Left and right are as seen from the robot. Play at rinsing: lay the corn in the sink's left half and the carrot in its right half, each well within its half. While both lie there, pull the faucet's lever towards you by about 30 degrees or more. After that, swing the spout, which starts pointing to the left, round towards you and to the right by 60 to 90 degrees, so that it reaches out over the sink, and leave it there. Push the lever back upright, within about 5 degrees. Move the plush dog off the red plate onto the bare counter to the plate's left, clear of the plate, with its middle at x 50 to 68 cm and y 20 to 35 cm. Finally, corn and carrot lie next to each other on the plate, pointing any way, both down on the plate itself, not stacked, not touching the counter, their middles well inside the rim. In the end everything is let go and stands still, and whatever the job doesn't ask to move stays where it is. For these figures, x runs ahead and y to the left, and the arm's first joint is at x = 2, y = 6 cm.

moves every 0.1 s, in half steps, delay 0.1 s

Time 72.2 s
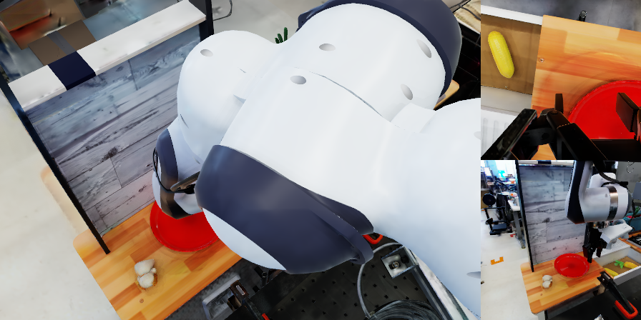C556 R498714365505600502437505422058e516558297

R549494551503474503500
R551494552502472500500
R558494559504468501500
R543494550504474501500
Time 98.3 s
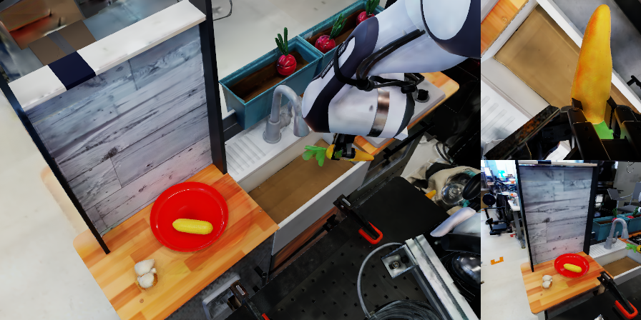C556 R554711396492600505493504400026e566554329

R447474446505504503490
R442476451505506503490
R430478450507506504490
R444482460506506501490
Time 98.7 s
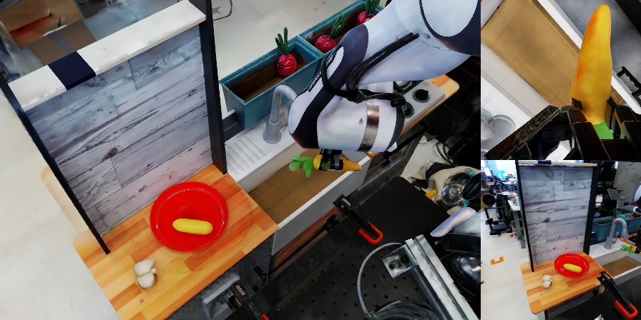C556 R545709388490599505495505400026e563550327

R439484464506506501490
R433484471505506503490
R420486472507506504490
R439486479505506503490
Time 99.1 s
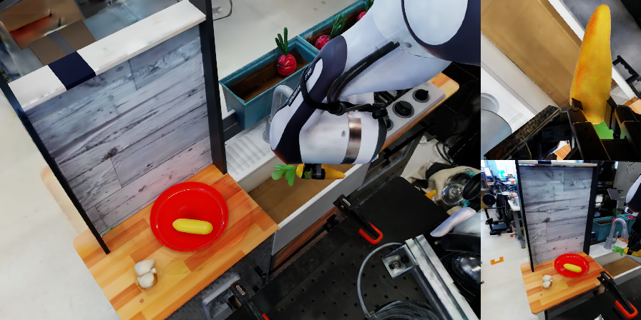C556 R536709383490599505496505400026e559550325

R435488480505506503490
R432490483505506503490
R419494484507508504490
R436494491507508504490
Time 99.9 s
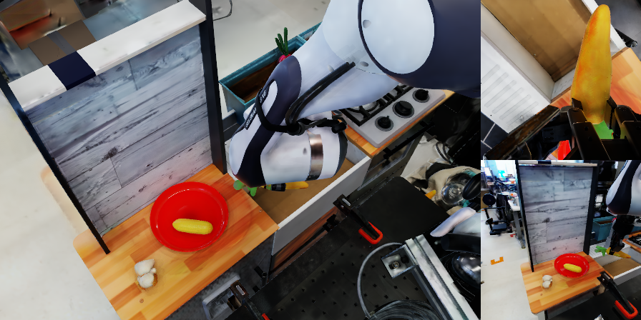C556 R515708376487599507498507400026e549550321

R430510499505506503490
R428512501505508503490
R418512501507508504490
R436510503505508503490
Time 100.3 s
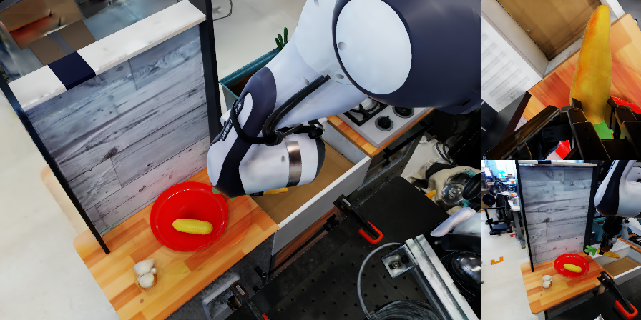C556 R502708374485599507499507400026e543551318

R430510501505506503490
R428512501505506503490
R416512500505506503490
R434512502506506501490
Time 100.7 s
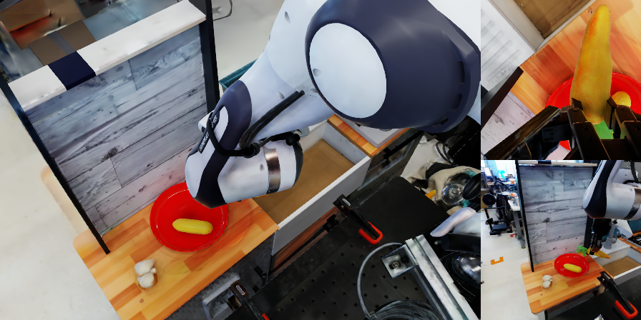C556 R491709371483598508500508400026e537553316

R430520501505506503490
R427526503503506503490
R419532505503506503490
R438528508503508503490
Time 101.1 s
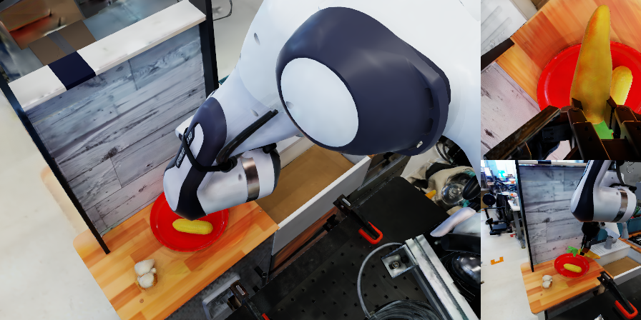C556 R480711369482598510501510401026e531557314

R452544513504508501490
R465552516502508500490
R474558522502508500490
R476556523502508500490
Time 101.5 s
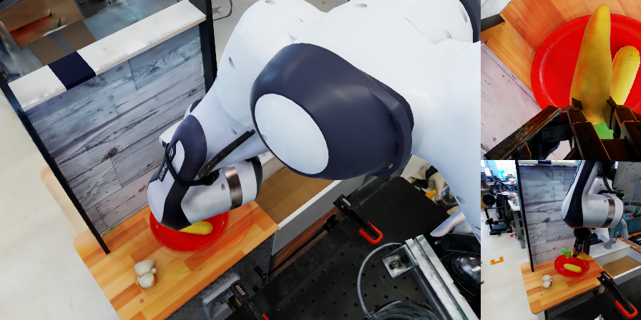C556 R472715369482598510501511401026e526562313

R478550521502508500490
R479542518502508500490
R482534516502508500490
R486528513502506500490
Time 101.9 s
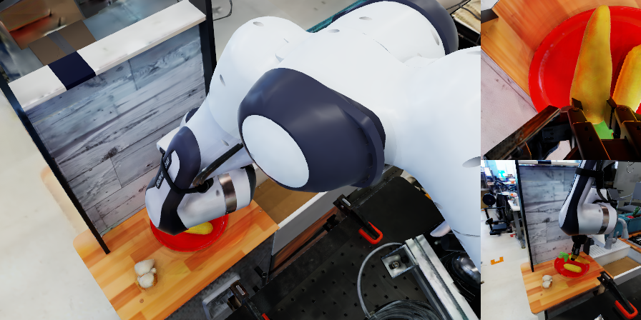C556 R470722370482598510501511401026e524569314

R491526512502506500490
R493526511502506500490
R495526511502506500490
R498522510502506500490
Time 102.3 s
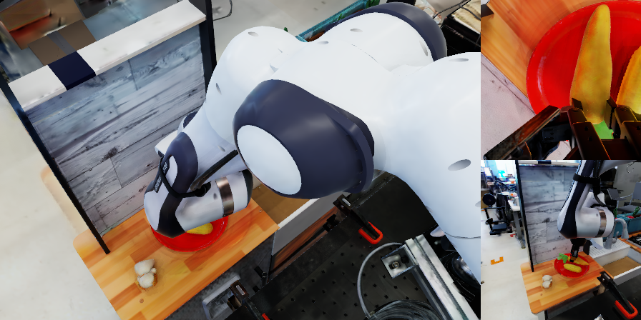C556 R469725370482598510501511401026e523572314

R498516510502506500522
R498512510502506500522
R498508510502506500522
R498506510502506500515
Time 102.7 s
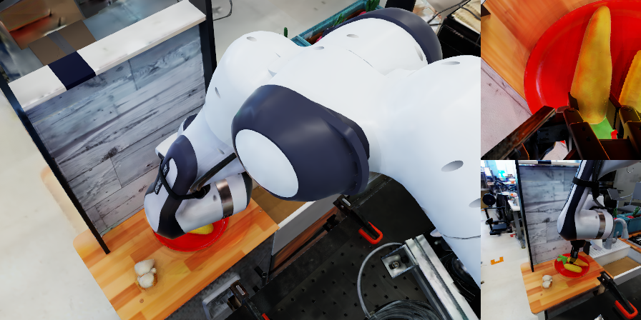C556 R469726371482598510501511401037e523573315

R498506508502506500507
R498506508
R499506504
R497504503
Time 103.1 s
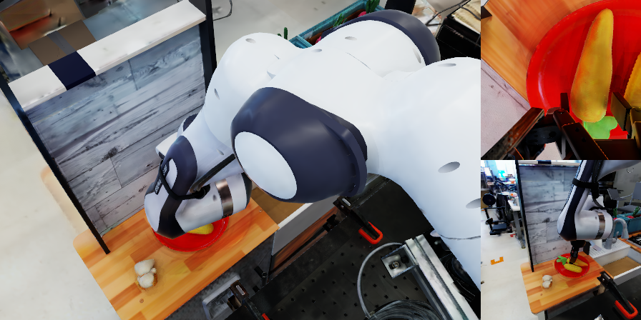C556 R469727371482598511499511401048e523574315

R498500501
hold
hold
hold
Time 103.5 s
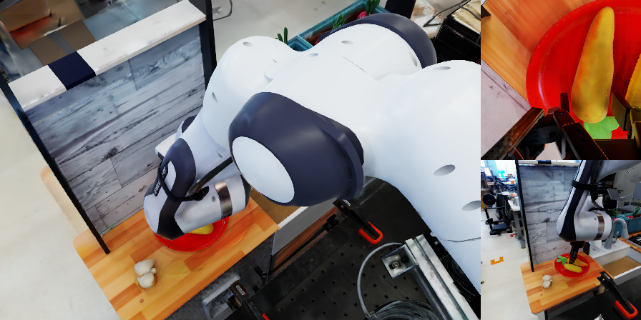C556 R468727372482598512498511401048e522574314

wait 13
R502454499
R502408499
R508364492
R515334481
R524322469494500499540
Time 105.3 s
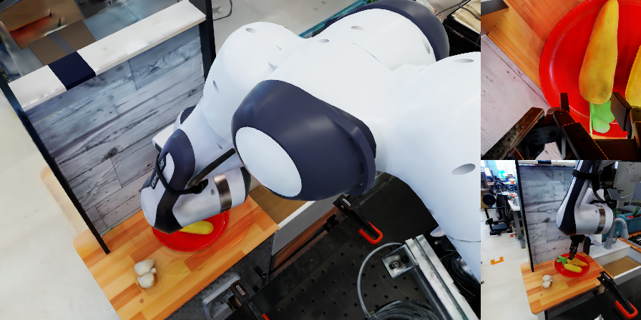C556 R467718373480597514498514401048e523568312

R527366465493502496540
R534370461493502496539
R537370460493502496530
R535356459493502496521
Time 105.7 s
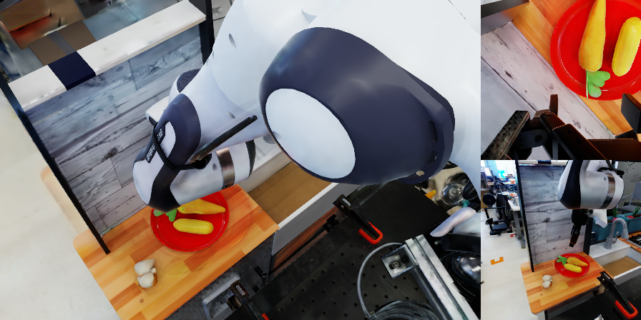C556 R468697372480597514499514401071e528550306

R529386466495502497513
R523422473495502497500
R520460476495502497500
R518488484495502495500
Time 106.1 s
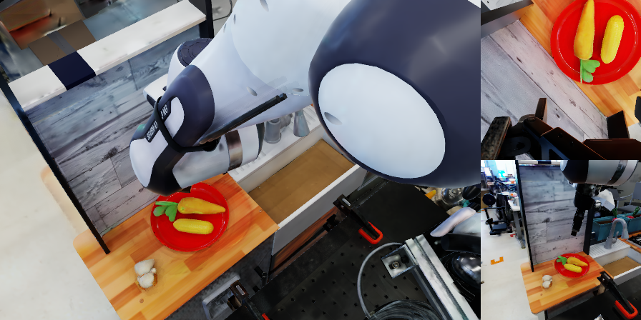C556 R470682369479597513498513401088e534539299

R515498489495502495500
R510498494497502495500
R505494497
R502492499
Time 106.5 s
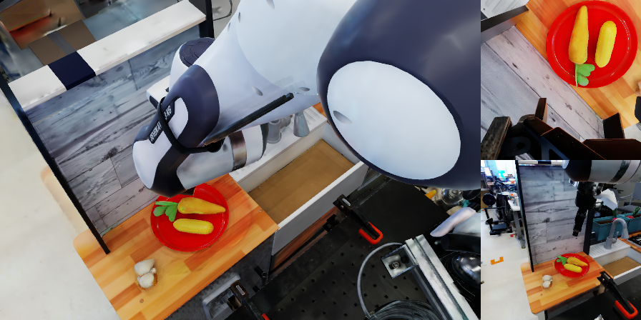C556 R472682367481597512498512401088e534538298

R500492500
R500494500
hold
hold
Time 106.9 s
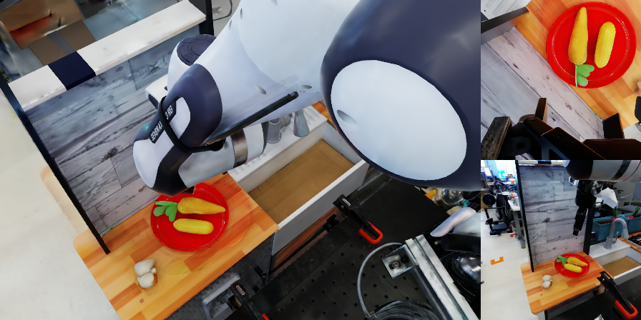C556 R472681367482598512498512401088e535537297

hold
hold
hold
hold
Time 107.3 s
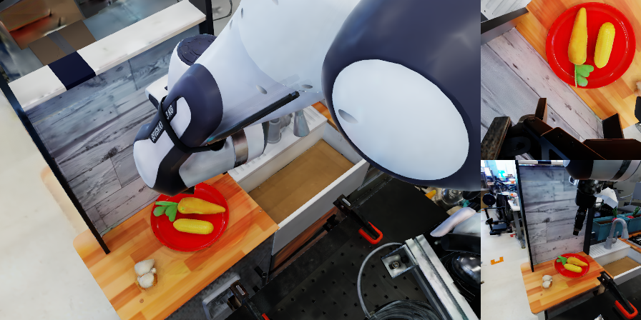C556 R472681367482598512498511401088e535537297

hold
hold
hold
hold
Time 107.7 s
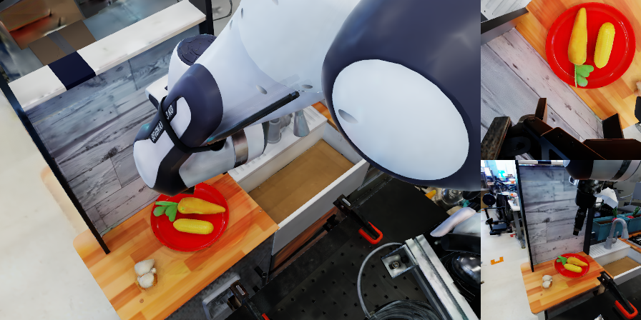C556 R472681367482598512498511401088e535537297

hold
hold
hold
hold
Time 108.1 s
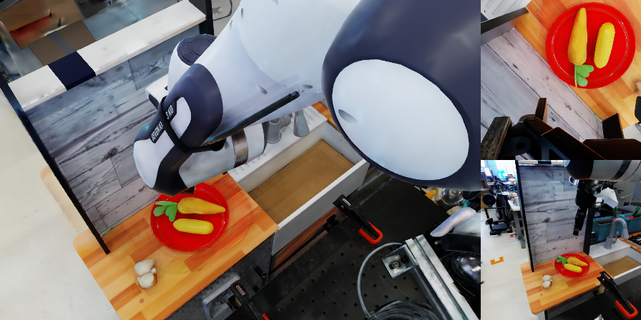C556 R472681367482598512498511401088e535537297

done
